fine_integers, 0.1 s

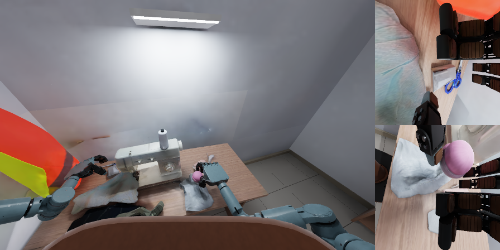R 401 -76 106, -5 31 -95, -99 12 9, 58, tips -70 -69 111, -90 -145 119, -62 -146 116, -14 -82 62, 5 -92 52. L 469 561 92, 8 -36 -93, 76 63 -18, 98, tips -77 62 115, -98 172 112, -73 184 109, -12 82 59, 8 92 54. Base. Camera 54 0 711, 84 0 -55, 0 -100 -1
40095,-7562,10600,-19408,22218,4012,5832,-7018,-6867,11080,-9039,-14515,11900,-6166,-14563,11559,-1414,-8163,6171,540,-9185,5246,46863,56081,9211,11844,26315,-4438,9755,-7701,6223,11539,-9756,17216,11181,-7314,18386,10886,-1207,8159,5909,831,9188,5362,0,0,0

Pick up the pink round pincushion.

39476,-6503,10573,-19359,22150,4218,5581,-7054,-6939,11038,-9046,-14529,11900,-6176,-14585,11562,-1414,-8163,6173,541,-9195,5276,46863,56078,9211,11844,26315,-4438,9994,-7695,6243,11528,-9744,17192,11188,-7279,18309,10912,-1207,8158,5905,831,9194,5377,-1,0,-1
